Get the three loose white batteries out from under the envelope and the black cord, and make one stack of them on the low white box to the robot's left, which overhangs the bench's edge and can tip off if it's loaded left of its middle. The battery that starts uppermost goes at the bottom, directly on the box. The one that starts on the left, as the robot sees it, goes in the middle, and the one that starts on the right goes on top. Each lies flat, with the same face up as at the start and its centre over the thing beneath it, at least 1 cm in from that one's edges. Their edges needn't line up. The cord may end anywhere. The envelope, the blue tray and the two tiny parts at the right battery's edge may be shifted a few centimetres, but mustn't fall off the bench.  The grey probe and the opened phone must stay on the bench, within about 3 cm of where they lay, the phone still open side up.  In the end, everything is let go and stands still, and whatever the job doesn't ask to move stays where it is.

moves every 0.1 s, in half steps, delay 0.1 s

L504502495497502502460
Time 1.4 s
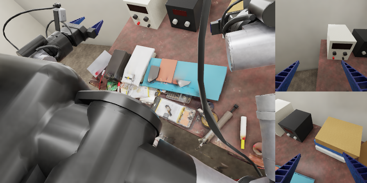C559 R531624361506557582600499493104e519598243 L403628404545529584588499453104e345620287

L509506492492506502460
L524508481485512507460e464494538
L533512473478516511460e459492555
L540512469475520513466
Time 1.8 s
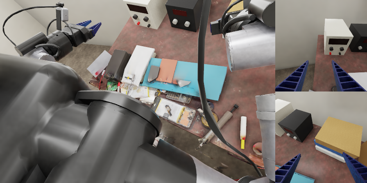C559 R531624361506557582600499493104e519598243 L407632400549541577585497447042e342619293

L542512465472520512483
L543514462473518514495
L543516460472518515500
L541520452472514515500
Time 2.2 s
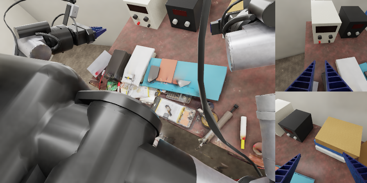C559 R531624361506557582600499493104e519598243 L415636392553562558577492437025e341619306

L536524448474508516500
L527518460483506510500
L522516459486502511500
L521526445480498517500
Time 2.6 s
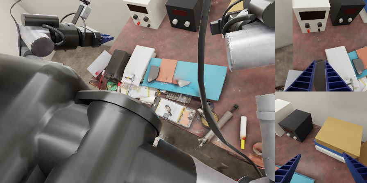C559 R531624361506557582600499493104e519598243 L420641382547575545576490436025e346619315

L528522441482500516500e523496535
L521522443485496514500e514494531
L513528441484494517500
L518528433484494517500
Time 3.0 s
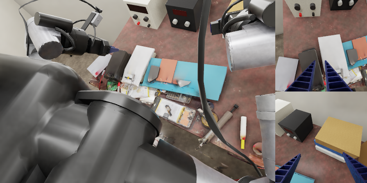C559 R531624361506557582600499493104e519598243 L424647370536586536580491441025e351618320

L515518458490498511500e510494524
L512518458492496510500e503490528
L506524447490490515500
L512528432486492515500
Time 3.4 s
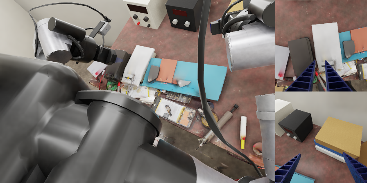C559 R531624361506557582600499493104e519598243 L427651358527592529585492447025e355616327

L504518465494498513500
L505516469495498510500
L503518463492494510500e517466551
L504516467495498510500
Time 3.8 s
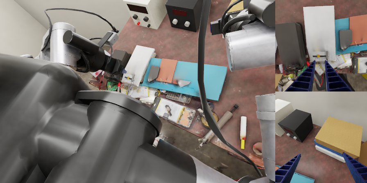C559 R531624361506557582600499493104e519598243 L428655349518595524587496451025e356609339

L502512476497498507500
L503510477496496505500e518484522
L502508480496498505500e516478526
L500504493
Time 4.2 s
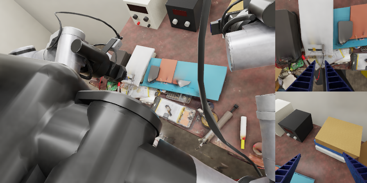C559 R531624361506557582600499493104e519598243 L428657344514597522588498453025e360605345

L500504493499500503500
L501506490498498504500e512480521
L503506486498498504500e515474528
L500504493498498504500
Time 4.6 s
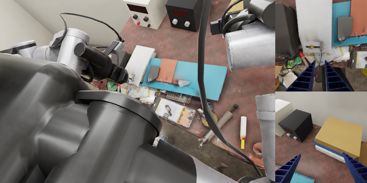C559 R531624361506557582600499493104e519598243 L428658342512597521589499454025e362603348

L501506490
L501502495e508486514
L501502497e506486513
hold
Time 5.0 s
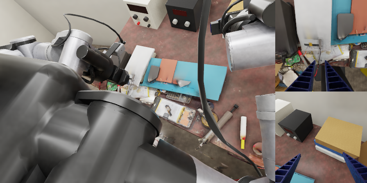C559 R531624361506557582600499493104e519598243 L429659341511598519589499455025e363601350

hold
hold
L502502503504500500500
L504502507506500499500
L506504510511500495500e501478518
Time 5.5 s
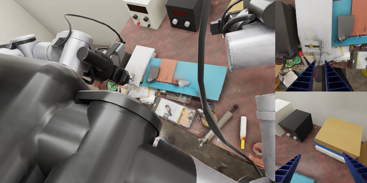C559 R531624361506557582600499493104e519598243 L429660342511597522589500455025e363599351

L508506514517500490500e502472522
L506508517520502490500
L507510515518500491500
L508510514518500491500
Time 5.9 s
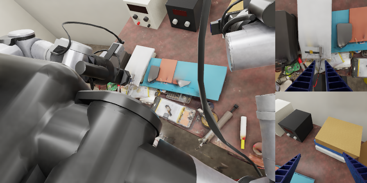C559 R531624361506557582600499493104e519598243 L431661346517592535590500456025e363597353

L508510509516500492500e509492506
L506514506511500495500e511488510
L506512510508502498500
L504512507505500497500
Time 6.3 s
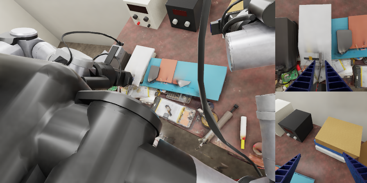C559 R531624361506557582600499493104e519598243 L432664348521588543590500456025e364596353

L503510505
L501512502502500499500
L503512505e507490508
L502512503502500499500e510488508
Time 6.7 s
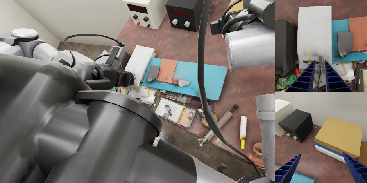C559 R531624361506557582600499493104e519598243 L433666349522586545590499456025e364596353

L500504504503502501476
L500502500500500500476
L501500502500500500490
L500500500500500500495
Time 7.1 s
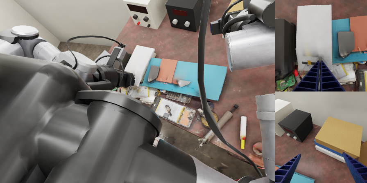C559 R531624361506557582600499493104e519598243 L433666349523586546590500456006e365595355

L500500500500500500495
L500500500500500500495
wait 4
L500488496498504501495
L500476493495506503495
L510464485491514505495
L519458477489522505495
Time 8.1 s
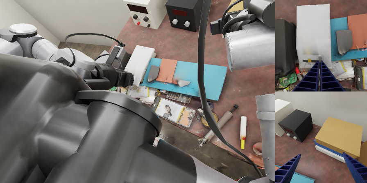C559 R531624361506557582600499493104e519598243 L433663347522589541587501451006e366593356

L534472468489528505495
L547492462491532505495e543474514
L551502457492534507495e550478509
L547502462495536508495
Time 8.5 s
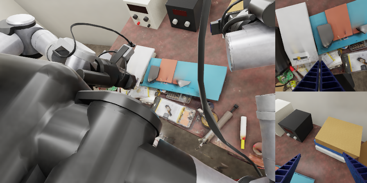C559 R531624361506557582600499493104e519598243 L441660339526592528573500432006e373588358

L549504461494534506495
L548504459492534507495
L548504459494534509495
L550502463495534508495
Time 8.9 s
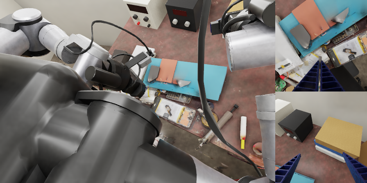C559 R531624361506557582600499493104e519598243 L451661330526595516552500415006e383586357

L550506463496532509495
L550508463496532509495
L539524476499522505495
L528538492499510503495
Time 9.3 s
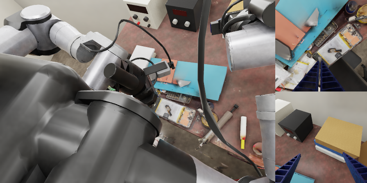C559 R531624361506557582600499493104e519598243 L461663322524597508532500405006e393585354

L515540498499506503495
L511532498
L507528500
L505524501
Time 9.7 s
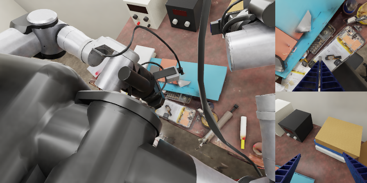C559 R531624361506557582600499493104e519598243 L464670322523597507529500404006e396587351

L503520501
L503516501
L502512499
L503512501
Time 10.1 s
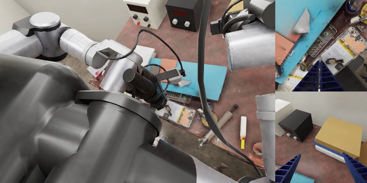C559 R531624361506557582600499493104e519598243 L464673323523597507529500404006e397588350

L504514500
L505512501
L504506500500500500514
L502502499500500500513
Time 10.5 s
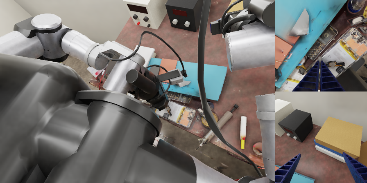C559 R531624361506557582600499493104e519598243 L465675323523597507529500404009e397589349

L499502498500500500508
hold
hold
hold
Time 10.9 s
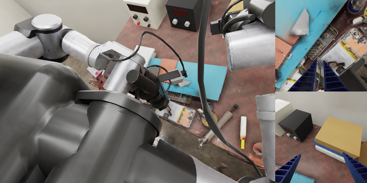C559 R531624361506557582600499493104e519598243 L465675323523597507530500404017e397589350

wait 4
L499488498
L497476499500496500500
L489450502500486500500
L482432501499480503500
L478450506499476503540
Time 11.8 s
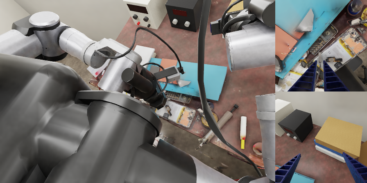C559 R531624361506557582600499493104e519598243 L462667322521597508538500408017e396587351

L474478516498470504540
L466494518497466507540
L468496517495464508540
L467498515494466506540
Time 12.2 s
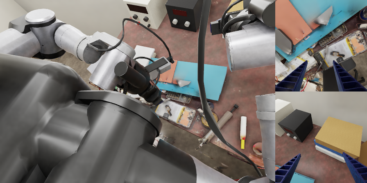C559 R531624361506557582600499493104e519598243 L457664325515598511560500420079e394587353

L468498517496466505524
L467498515494466506508
L467498515494466506500
L468498517493464504500e479490515
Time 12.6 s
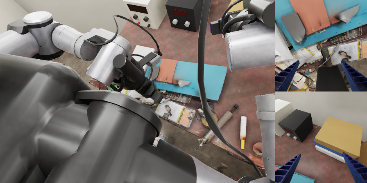C559 R531624361506557582600499493104e519598243 L450664329508599510578500438103e390588354

L469498514493466504500e477488516
L467496520496468505500
L467498515493466504500
L467498515492464502500
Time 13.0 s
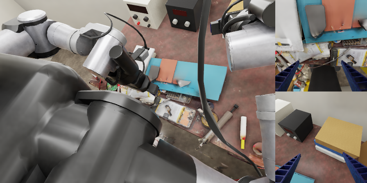C559 R531624361506557582600499493104e519598243 L443663332503600507592500460103e384587356

L467498515492464502500
L467498515494466501500e466488514
L468498517494466501500e465486516
L476506515496476500500
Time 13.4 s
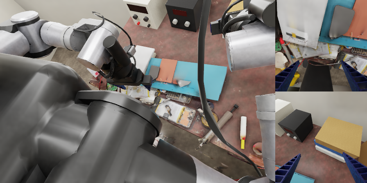C559 R531624361506557582600499493104e519598243 L436663335500600502599500486103e377588358

L484516508496484500500
L489518505496488500500
L491516508498488501500
L494508506500492500500
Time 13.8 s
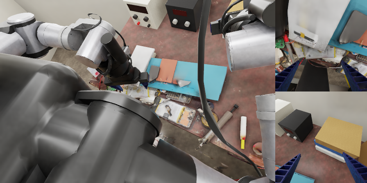C559 R531624361506557582600499493104e519598243 L434666336500600500600500496103e373588358

L498508504
L498512504
L497516502
L498516501
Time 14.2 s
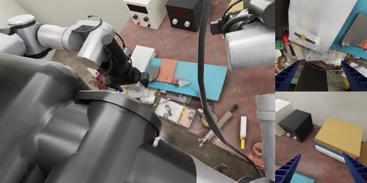C559 R531624361506557582600499493104e519598243 L434669336501600500600499497103e372589358

L498508501
hold
hold
hold
